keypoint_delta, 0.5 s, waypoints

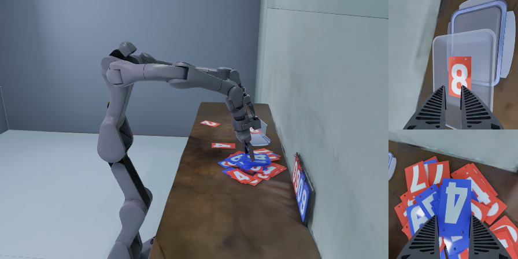R 295 754 1663, 28 94 19, 26 12 -96, 74. L 386 722 2209, 42 90 10, -88 43 -21, 35. Camera 830, 0 34 94, 100 0 0

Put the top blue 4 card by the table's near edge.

R501495500501501495499500504 L493443501494502499502498502
